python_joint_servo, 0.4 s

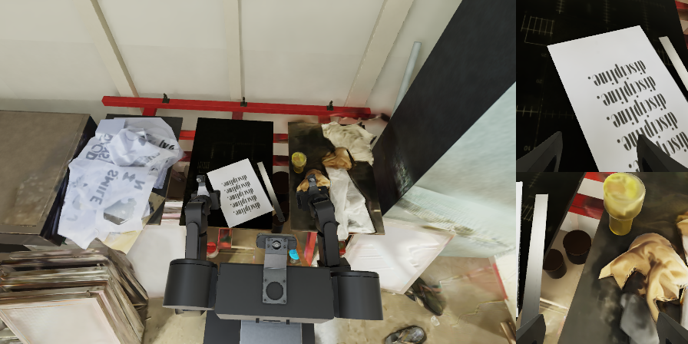R joints -8 6 7 -117 -8 7 75, 432 -143 167, 74 19 -65, 30 -95 7, 74. L joints 2 -8 5 117 22 4 -72, 413 236 141, 73 -17 -66, -1 -97 23, 53. Camera -123 47 1238, 51 1 -86, 5 -100 2
right.servo_j([-0.143, 0.101, 0.130, -2.047, -0.141, 0.118, 1.313])
right.gripper.move(0.074)
left.servo_j([0.040, -0.138, 0.092, 2.037, 0.380, 0.072, -1.255])
left.gripper.move(0.053)

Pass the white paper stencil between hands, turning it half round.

right.servo_j([-0.420, 0.268, 0.504, -2.029, -0.357, -0.171, 1.565])
right.gripper.move(0.057)
left.servo_j([0.050, -0.027, -0.002, 2.032, 0.138, 0.293, -1.465])
left.gripper.move(0.043)
